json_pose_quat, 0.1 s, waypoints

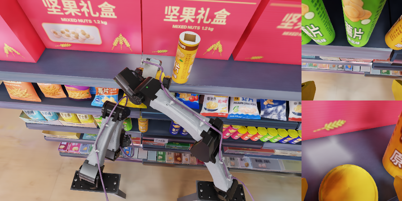R 397 43 642, 89 -36 -28, -36 -93 5, 92. L 290 240 156, 68 5 -73, 7 -100 0, 83. Camera -85 46 1173, 55 2 -84, 7 -100 2
{"right": {"position": [0.397, 0.043, 0.642], "rotation": [0.131, 0.791, -0.131, 0.583], "gripper": 0.092}, "left": {"position": [0.290, 0.240, 0.156], "rotation": [0.014, -0.930, -0.033, -0.366], "gripper": 0.083}}

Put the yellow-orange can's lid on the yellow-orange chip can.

{"right": {"position": [0.407, 0.042, 0.625], "rotation": [0.109, 0.792, -0.138, 0.585], "gripper": 0.093}, "left": {"rotation": [0.014, -0.928, -0.037, -0.370], "gripper": 0.082}}
